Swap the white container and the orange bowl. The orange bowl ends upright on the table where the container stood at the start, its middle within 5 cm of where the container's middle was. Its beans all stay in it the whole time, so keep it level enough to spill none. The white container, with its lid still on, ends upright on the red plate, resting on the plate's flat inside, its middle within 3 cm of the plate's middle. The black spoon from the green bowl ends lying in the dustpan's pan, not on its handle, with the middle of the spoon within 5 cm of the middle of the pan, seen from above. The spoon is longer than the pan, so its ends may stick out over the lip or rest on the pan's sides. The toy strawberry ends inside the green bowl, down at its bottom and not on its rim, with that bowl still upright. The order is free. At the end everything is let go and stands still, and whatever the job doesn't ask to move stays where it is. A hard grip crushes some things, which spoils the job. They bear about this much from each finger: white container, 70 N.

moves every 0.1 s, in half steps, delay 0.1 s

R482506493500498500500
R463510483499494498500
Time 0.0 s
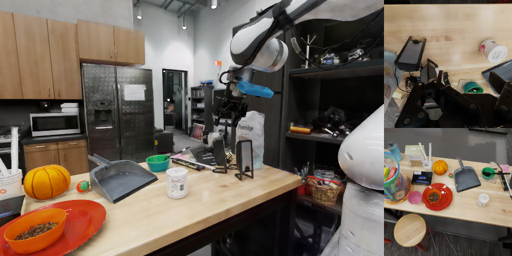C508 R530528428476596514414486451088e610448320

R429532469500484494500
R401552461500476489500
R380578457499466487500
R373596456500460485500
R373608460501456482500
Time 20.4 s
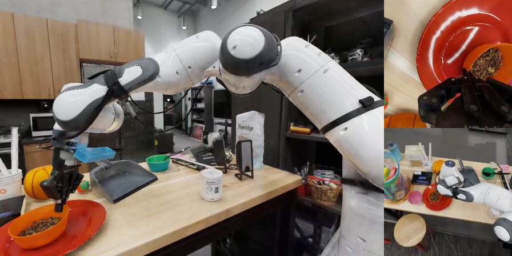C508 R407573373486597480485478404004e532479369

R638428570496510500497
R656438571496510500497
R661452569496510502497
R661464567497510503497
R659474563498512505497
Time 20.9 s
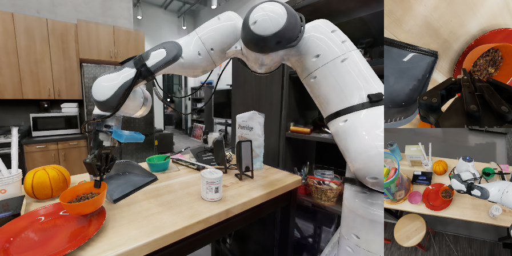C508 R428565391487597480478477405003e546466371

R655480565499512507497
R654484567499512507497
R653486570500512506497
R649490572500514506497
R645494571500514506497
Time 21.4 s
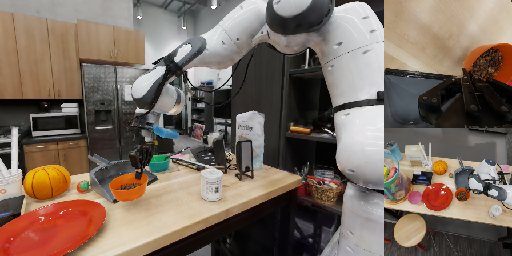C508 R455567408486597479471475408003e560456369

R641500571501514508497
R633504570501512508497
R616508560501510508497
R600510551501510508497
R571510535503508507497
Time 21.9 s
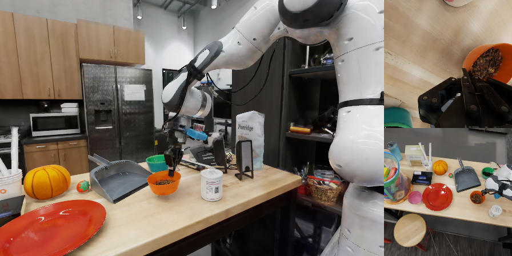C508 R481572423485596479464474410003e569452367

R551510524503506507497
R528506510503504507497
R513504501501504508497
R502502499502502510497
R497504499502502510497
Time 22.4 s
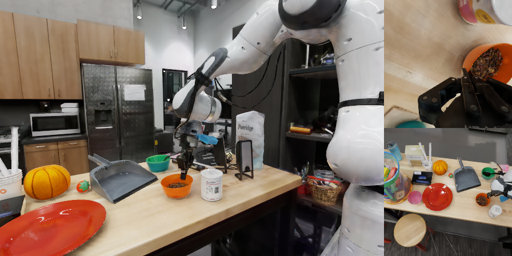C508 R490577428484597479462475411003e570452368

R496504502501502508497
R496504502501502508497
R496504502502502506497
R496504502502502506497
R496504502502502506497
R496504502502502506497
R496504502502502506497
R496504502502502506497
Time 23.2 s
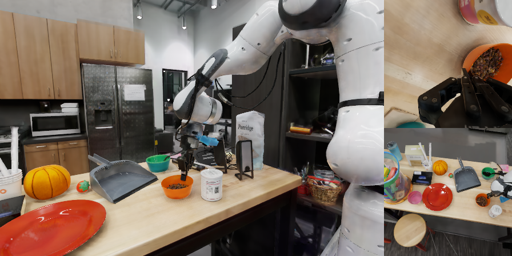C508 R490578428483596480462475411003e570452369

R496502500500504506534
R497502499502502504534
R499502498502502504531
R497496499499500503522
R496490500499500503513
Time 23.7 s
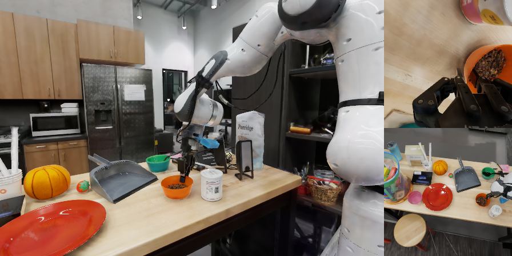C508 R490580428481596481462475411028e570452369

R496488500
R498488501
R498488501
R498490501
R500492500
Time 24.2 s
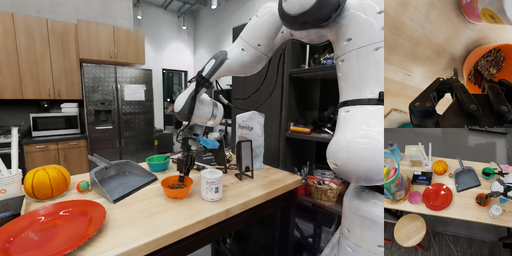C508 R490579428480596481462474411037e570452369

R499494498
R501498497
hold
R503500497
R501500497
hold
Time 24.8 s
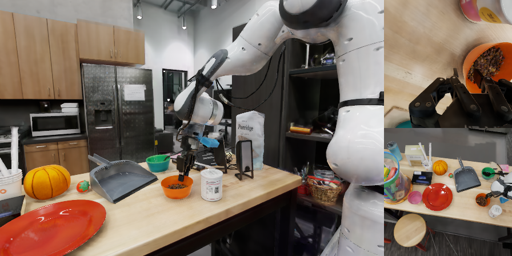C508 R489578428480596481462474411037e571451368

hold
hold
hold
hold
R506480504
R510458509
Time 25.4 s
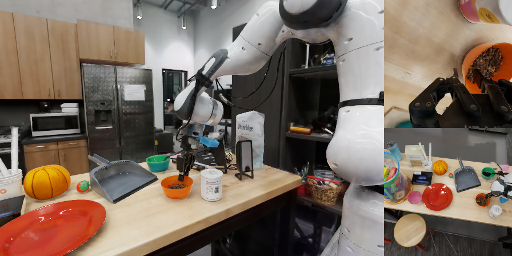C508 R489578428480596480462474411037e571451368

R510434528504494500500
R510418546507486501500
R499416585516466502507
R490422621523448503507
R477436651526436506510
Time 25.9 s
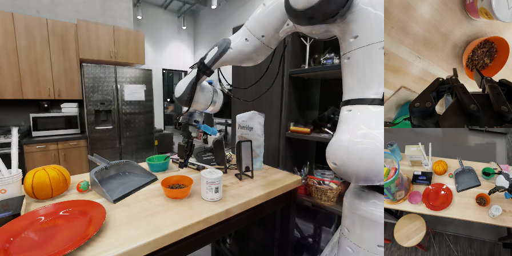C508 R489565435480596482472477407041e573450367

R466454666527430508500
R456474679524428510507
R448488685522428510500
R446500677517438510500
R447504668514448512500
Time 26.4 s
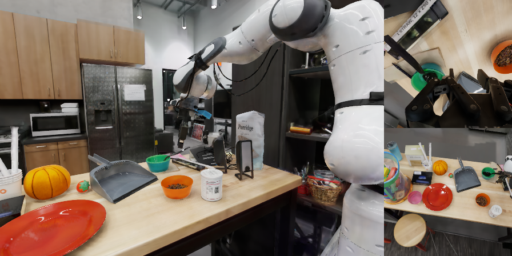C508 R484552462479597490515493401051e570456377

R456512633509464507500
R464514606506476504500
R473514570504486500500
R479512543503492501500
R485510526
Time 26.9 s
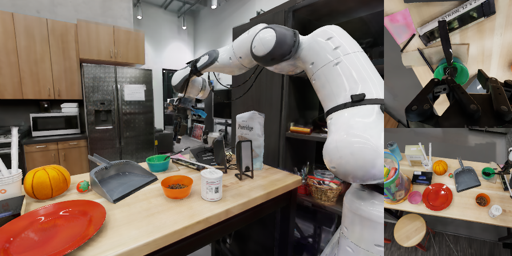C508 R479552481476596490533499406051e565468392

R489510515
R490510513
R491512510
R493512509
R497510508
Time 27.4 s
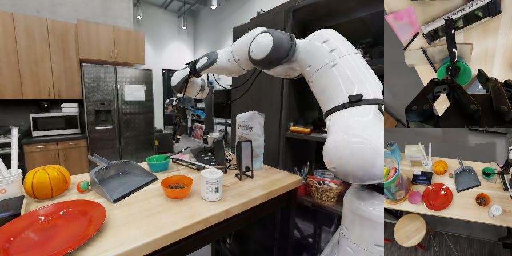C508 R478552483476596490535499406051e564470394

R498506505
hold
hold
hold
hold
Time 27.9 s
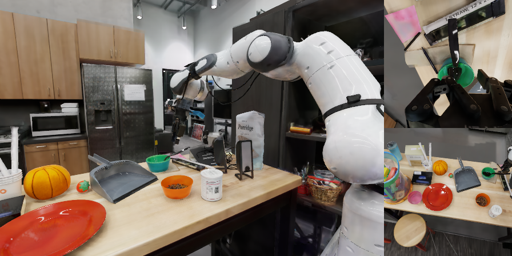C508 R477554484476597490535500406051e564471395

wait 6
R501506502502498495500
R500510504502496490500
R495520509505492485500
R487528514507488482500
R480536519509486481500
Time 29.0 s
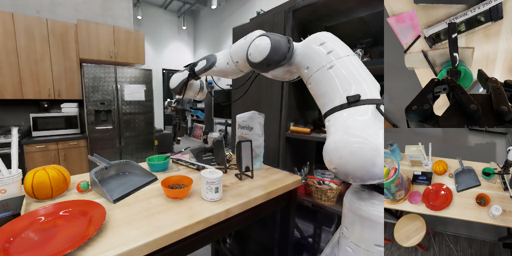C508 R479554484481598492537500407051e563472395

R478542525509486481500
R481550523507488482500
R485556521506490484500
R488566518506492489500
R493572514504494494500
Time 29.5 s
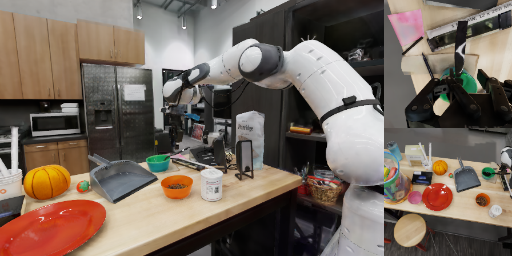C508 R477562486492600495545499410051e558478397

R492562512
R493550514
R492530512
R491516510506498500500
R491508510506498500500
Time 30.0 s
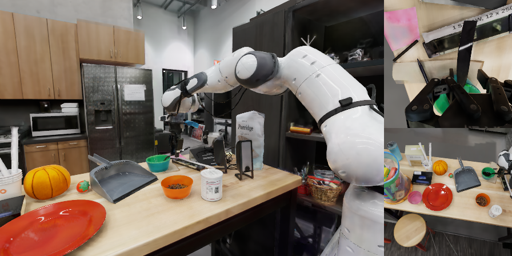C508 R477572487494600494545497411051e556482399

R491504510506498500500
R492504508506498500500
R493504509
R494504507
R494504502
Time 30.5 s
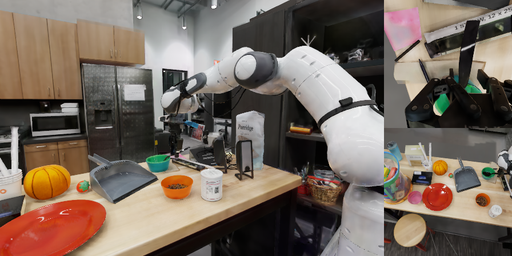C508 R477572487495600496545499411051e555482399

R496504502
hold
hold
hold
hold
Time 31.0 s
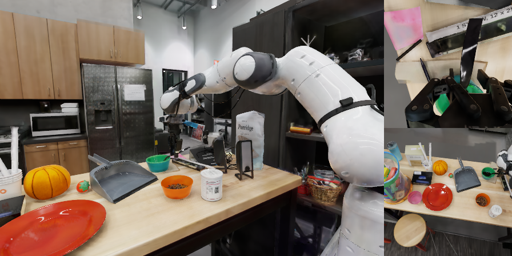C508 R476572488495600497546500411051e555482399

hold
hold
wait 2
R499498498498500501460
R499498498498500501460
R499498498498500501460
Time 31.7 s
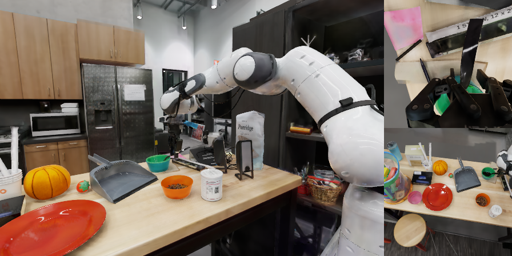C508 R476573488495600497546500411044e555482399

R499498498498500501462
R499498498498500501471
R500498500498500501479
R500498500498500501479
R500498500498500501479
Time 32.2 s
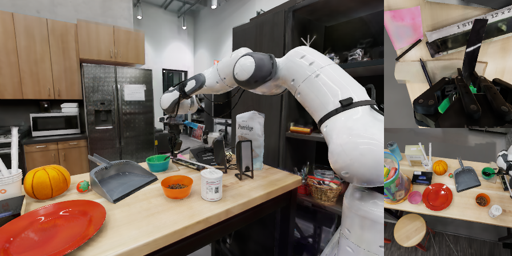C508 R476573488495600497546500411021e555482399

hold
hold
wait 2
R501478497
R501456497
R499430498
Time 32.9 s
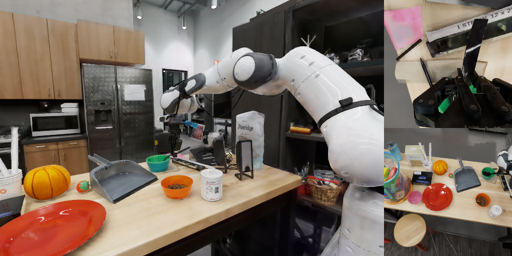C508 R476571488494600496546499411021e555482399

R500412496
R488420472498506505490
R479436450496510510490
R458472411491518519490
R447502379488524523490
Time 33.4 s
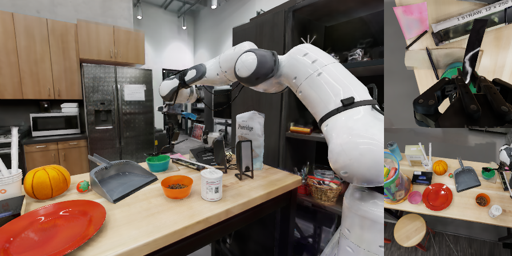C508 R471559486489599495545500411021e555480397

R440530358489530526490
R442548347490532528490
R448558342492532527490
R457564342493532525490
R470564356497530519490
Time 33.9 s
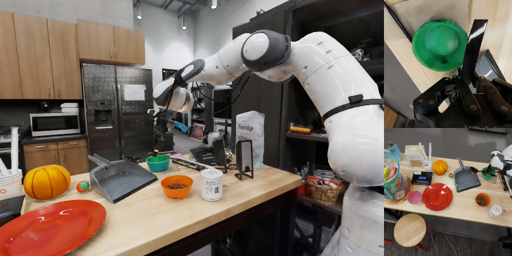C508 R453565462467594488532499405021e557472391

R478560370499526513490
R494548403501520508490
R505534429503514503490
R518516460504512498490
R525504481506510498490
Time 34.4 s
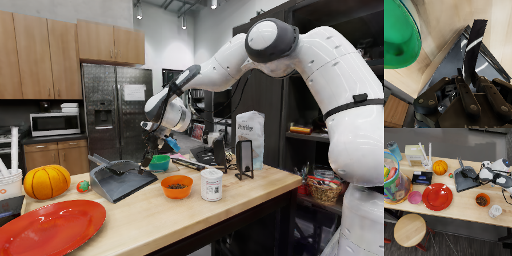C508 R443577442457589487522497403021e556468387

R527496491506508498490
R526494494506508498490
R526496494505506496490
R527496493505506496490
R527500491505504496490
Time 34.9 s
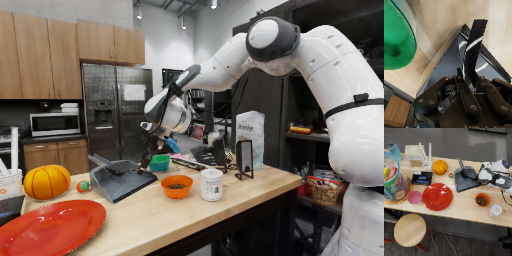C508 R443576442456589489521498402021e557467386

R524506490503504497490
R518510490
R510510494
R501508497
R496504500
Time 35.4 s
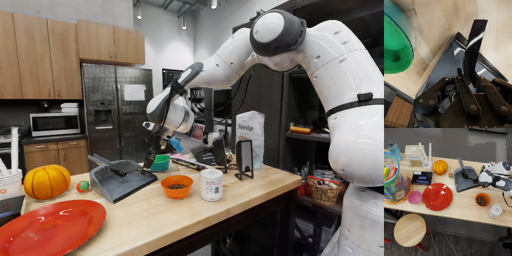C508 R447576440457590492519500402021e558465383

R494500500
R492500501
R492500501
R493500503
R494500502
R495500504
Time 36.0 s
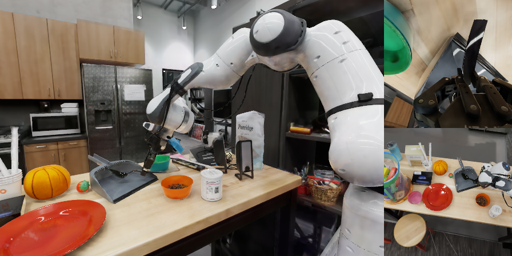C508 R447576440457590492518500402021e558465383

R495500504
R495500504
R494500502
R496502502
R496504502
R498504501
R498504501
hold
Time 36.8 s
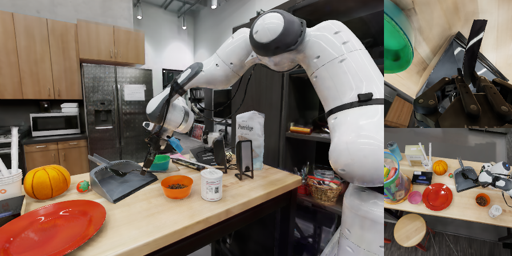C508 R447576440457590492518500402021e558465383

hold
hold
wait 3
R490504496
R477506492
R461514490
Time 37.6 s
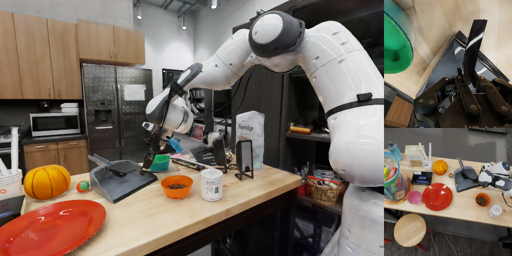C508 R446576440457590491519500402021e557466384

R449520491
R448524494
R451526497
R462524503
R473520507
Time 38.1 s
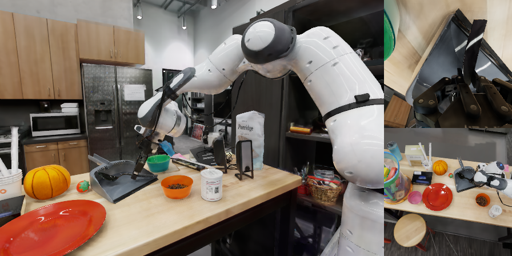C508 R437579437456589490520499402021e552469385

R485512511
R494506511
R498502512
R499500509
R501500508503502497523
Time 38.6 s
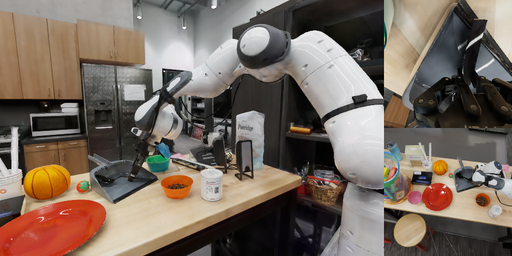C508 R435581437456589490520498402021e550472386

R500502506503502497523
R500502504503502497523
R501502502502500499515
R501502502502500499506
hold
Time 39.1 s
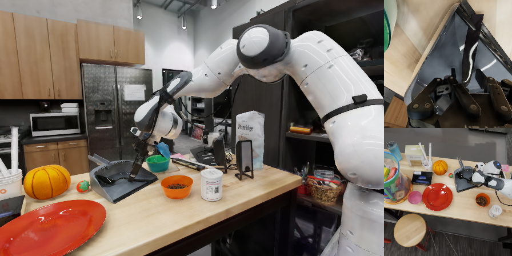C508 R435581438457590491519499402044e550472386

hold
hold
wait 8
R506480500
R513462501
R512440497501500497500
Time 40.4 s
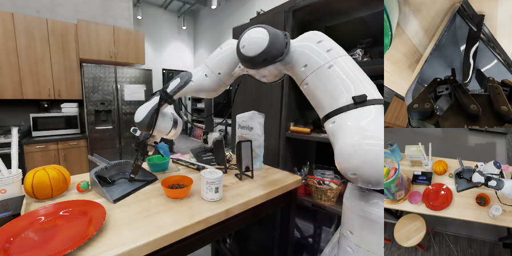C508 R435581438457590492519500402044e550472385

R512422493505500496500
R485418474515496485512
R458420452523494477512
R419434430533490471521
R392446418541488470511
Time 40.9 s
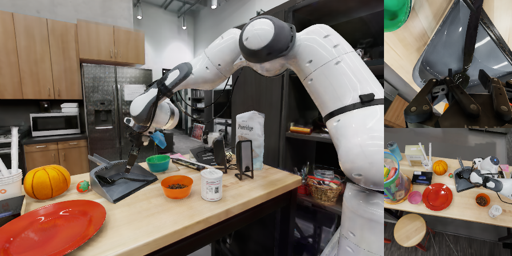C508 R430570437462593501521509403056e548469380

R377468419544488471515
R368486430545488472507
R376510448538490477505
R386526466533492482500
R414534486522496486500
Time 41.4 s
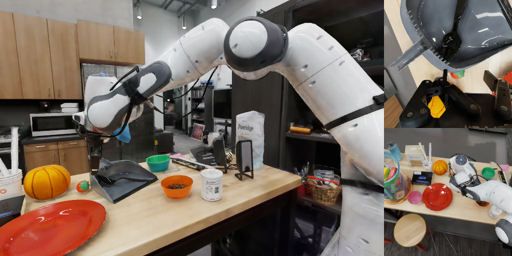C508 R407563418475594525533532411072e534475366

R438532502513500490500
R465520515506502493500
R483506522
R496498521
R503494516
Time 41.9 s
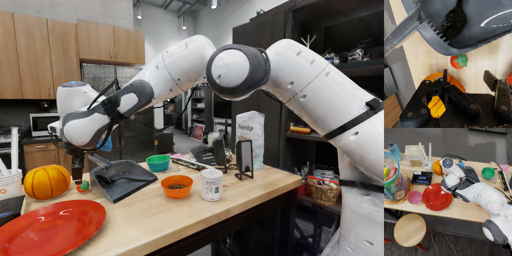C508 R397568415478592532536538415072e524487364

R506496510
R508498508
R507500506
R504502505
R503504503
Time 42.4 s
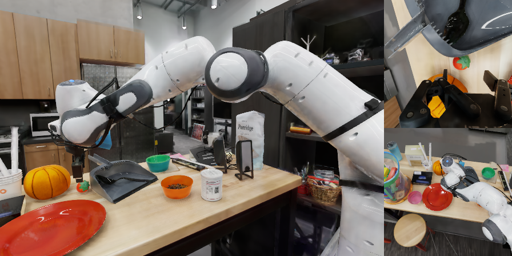C508 R397567417480592532536538415072e524488364

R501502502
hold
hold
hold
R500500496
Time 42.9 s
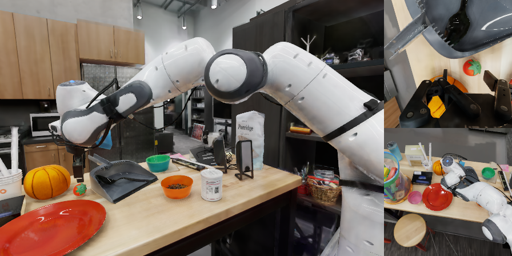C508 R397568417480592533536538415072e523488364

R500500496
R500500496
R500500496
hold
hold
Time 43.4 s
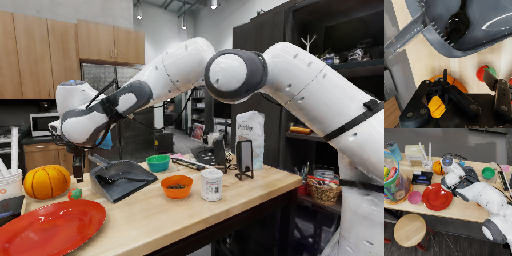C508 R397568417480593532536538415072e523488364

hold
R506500482491498499495
R508500466482498499495
R511496450466494497489
R515492442456492494493
R515486448461492495495
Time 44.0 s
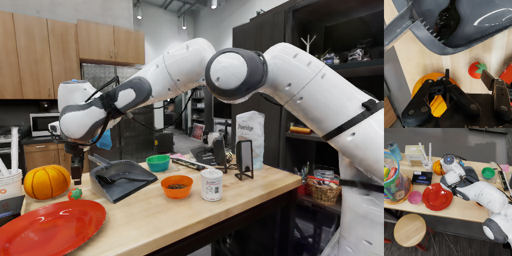C508 R398569412481596521538527412062e524488366

R510486457471494497500
R505492472484496498500
R503498481491498499500
R502500488
R501500493
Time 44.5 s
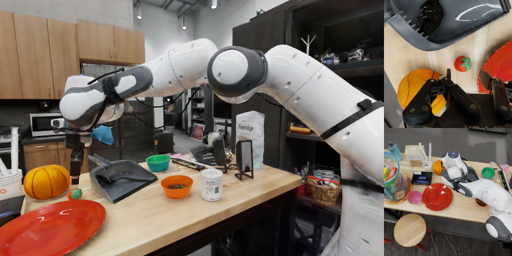C508 R399567405482598505542512410060e525488369

R503502497
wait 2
R503506501497502499500
R501510502494504500500
R498518505490508502500
R494524507486512502500
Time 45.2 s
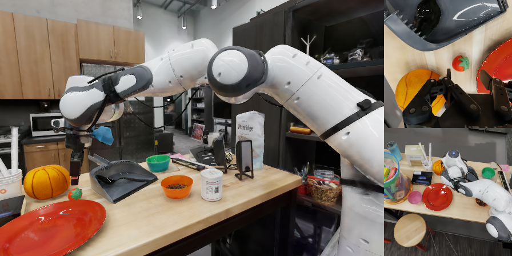C508 R399567405482598503541510409060e525488369

R492532508484512503500
R488534507483514505500
R485540506484512504500
R483542505487512505500
R479550502493510505500
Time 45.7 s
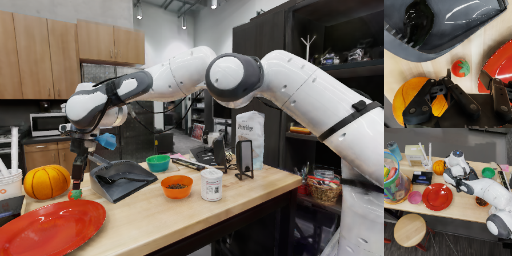C508 R400573406481598494535501406060e525491372

R476556499496508506500
R475550497498506505500
R475542497500506504500
R477526501502506506500
R477512503502506506500
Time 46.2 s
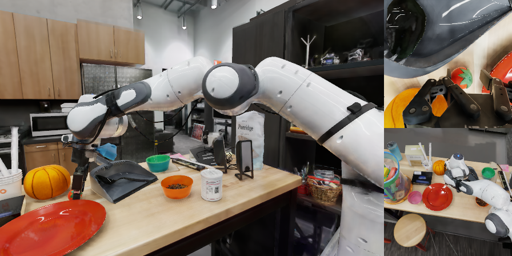C508 R400582405481598490534497406060e524496373

R477504503502504506500
R479500502502504506500
R482502503502504506500
R484504503504504505500
R486504502503504503500
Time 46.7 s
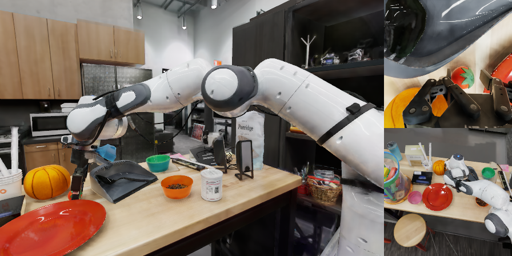C508 R398582405480598490533497406060e523497373

R489504500
R493502503
R497502503
R500500506
R503500507
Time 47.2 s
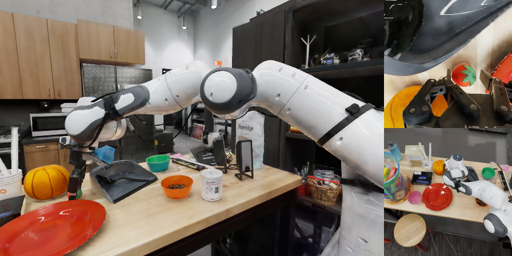C508 R396583404478597491532498405060e523498373

R503500507
R504500505
hold
hold
hold
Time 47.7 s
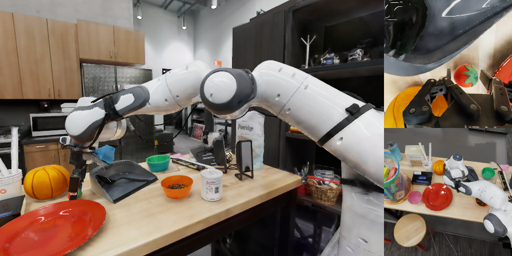C508 R397583405479597492532499405060e522498373

hold
hold
R502500499500500500460
R502500499500500500460
R502500499500500500460
R502500499500500500460
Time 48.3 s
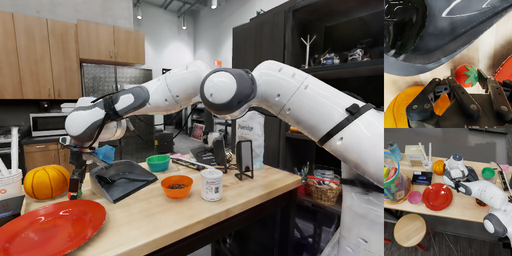C508 R397583405479597492532499405045e522498373

R502500499500500500460
R502500499500500500460
R502500499500500500460
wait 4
R507478501
R512456502
R523422508
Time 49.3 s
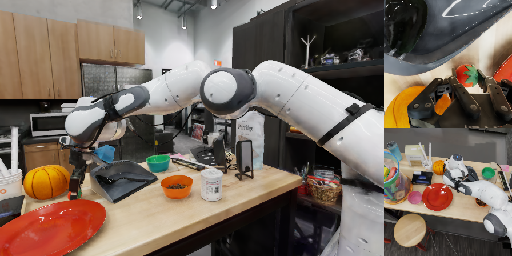C508 R396582406478597492532499405043e523498373

R533394512499502498490
R562390539498508494490
R589398562497514493490
R614424591495522489490
R630448608495528487490
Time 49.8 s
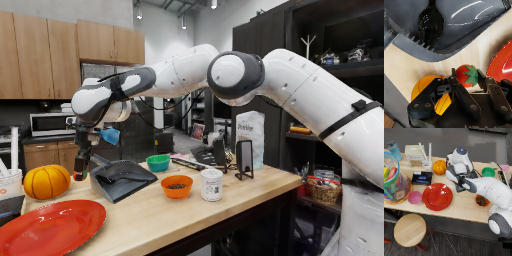C508 R401566414477597496527503404043e528489374

R635470615495530487490
R632484614493530488490
R628492609493530488490
R623496607492530490490
R619500606492530490490
